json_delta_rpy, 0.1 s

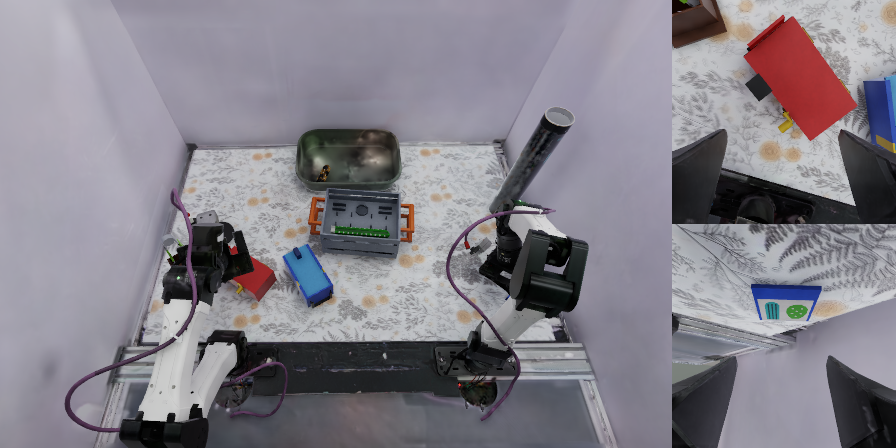R 177 -447 65, -31 -27 -91, 67 -74 -1, 75. L 187 320 179, 63 18 -76, 32 -95 3, 93. Camera -196 38 975, 54 1 -84, 0 -100 -1

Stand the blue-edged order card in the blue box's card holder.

{"right": {"grip": 0.81}, "left": {"position": {"x": -0.6, "y": 4.2, "z": 1.5}, "rotation": {"roll": 0.8, "pitch": -0.8, "yaw": -0.1}, "grip": 1.00}}
